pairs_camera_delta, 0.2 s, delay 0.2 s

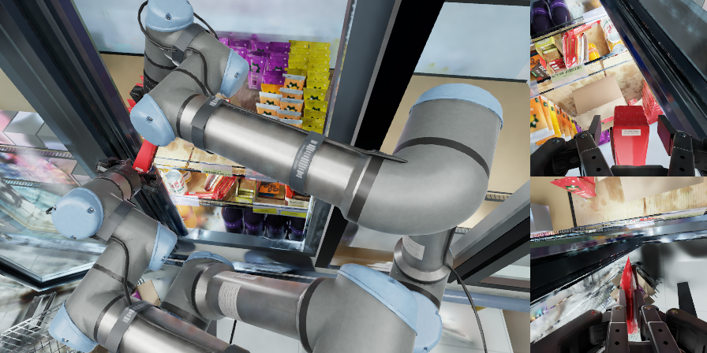R -260 -132 792, -33 46 82, 91 38 15, 11. L -309 -20 810, -4 -26 96, -91 -39 -14, 62. Camera 928, -2 -56 -83

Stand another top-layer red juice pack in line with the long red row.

R: position x=+0 y=+0 z=+0 grip=-11 | L: rotation rx=-0.1 ry=+0.1 rz=+0.0 grip=+26
